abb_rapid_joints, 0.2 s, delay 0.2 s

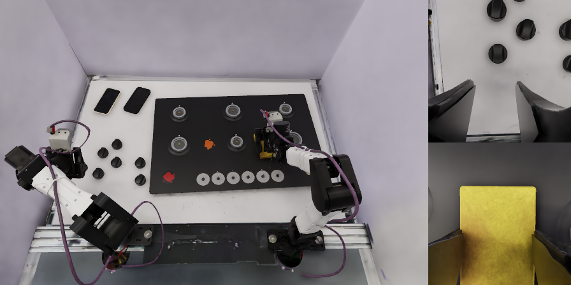R joints 12 95 43 9 0 0, 384 -222 46, 71 15 -69, 22 -98 0, 70. L joints 59 63 52 -52 38 48, 192 462 172, 71 -1 -71, 1 -100 2, 46. Camera -166 5 992, 50 -1 -87, 3 -100 2
T_ROB_R: MoveAbsJ [11.6,94.9,42.8,8.5,-0.3,-0.4], vmax, fine, tool0;
T_ROB_R: g_MoveTo 69.9;
T_ROB_L: MoveAbsJ [59.1,63.3,52.5,-51.8,37.7,48.3], vmax, fine, tool0;
T_ROB_L: g_MoveTo 45.7;

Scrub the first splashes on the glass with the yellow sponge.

T_ROB_R: MoveAbsJ [11.9,98.3,46.5,6.3,0.0,0.4], vmax, fine, tool0;
T_ROB_R: g_MoveTo 30.1;
T_ROB_L: g_MoveTo 46.3;
